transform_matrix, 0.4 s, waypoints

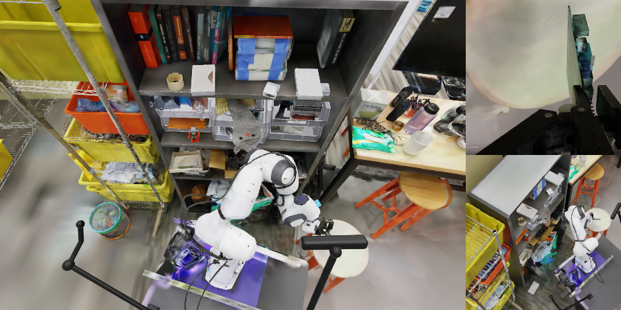R 286 -479 -150, -6 -61 -79, 56 -68 48, 15. Camera -240 -116 1232, 52 17 -84, 32 -95 0
matrix: 0.829 0.556 -0.057 0.286 0.413 -0.679 -0.608 -0.479 -0.377 0.480 -0.792 -0.150; gripper: 0.015

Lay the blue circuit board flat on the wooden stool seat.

matrix: 0.860 0.506 -0.068 0.269 0.358 -0.692 -0.627 -0.494 -0.364 0.515 -0.776 -0.158; gripper: 0.000
